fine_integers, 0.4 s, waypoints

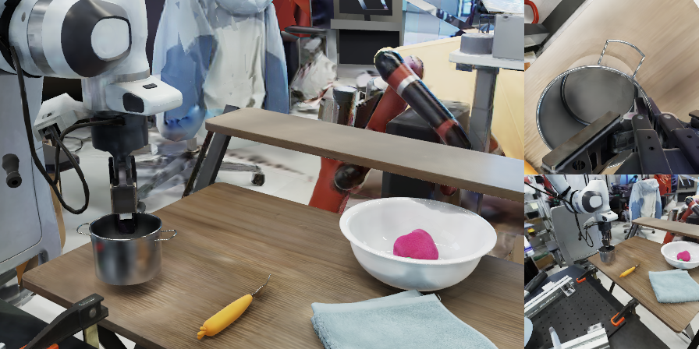R 512 269 68, -3 -1 -100, 65 76 -3, 5. Camera -37 -376 459, 75 56 -36, 60 -80 0
51184,26919,6829,-10773,-29217,399,466

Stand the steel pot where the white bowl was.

51850,27234,5795,-11236,-29328,-7,21
